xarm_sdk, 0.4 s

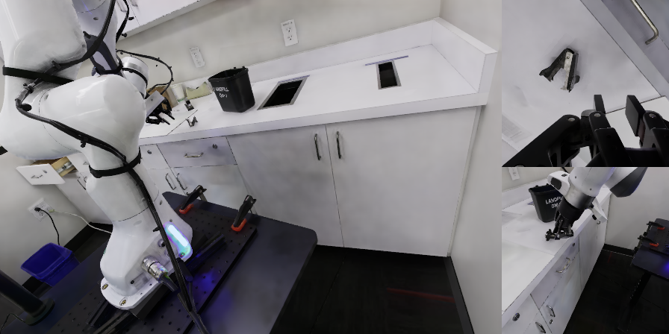R 469 464 70, 53 9 -84, -73 55 -40, 27. Camera -150 -498 356, 62 59 -51, 52 -80 -29
arm.set_servo_cartesian([469.0, 464.3, 69.6, -154.5, 21.2, -117.2])
arm.set_gripper_position(264)

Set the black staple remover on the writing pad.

arm.set_servo_cartesian([505.4, 438.1, 83.6, -166.9, 21.8, -130.3])
arm.set_gripper_position(519)
